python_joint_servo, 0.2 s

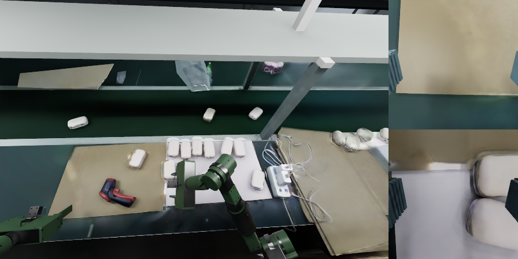R joints 153 -92 -116 -77 43 107 -47, 542 -33 88, 22 41 -89, 97 -5 22, 78. L joints -107 -83 106 -140 -2 121 -20, 472 407 73, 56 1 -83, 2 -100 0, 86. Camera 364 -77 745, 57 -7 -82, -6 -100 5
right.servo_j([2.670, -1.607, -2.030, -1.342, 0.752, 1.871, -0.819])
right.gripper.move(0.078)
left.servo_j([-1.875, -1.444, 1.852, -2.436, -0.031, 2.120, -0.343])
left.gripper.move(0.086)

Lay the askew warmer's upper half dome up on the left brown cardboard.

right.servo_j([2.647, -1.499, -1.997, -1.413, 0.786, 1.912, -0.978])
left.servo_j([-1.883, -1.446, 1.855, -2.434, -0.030, 2.126, -0.346])
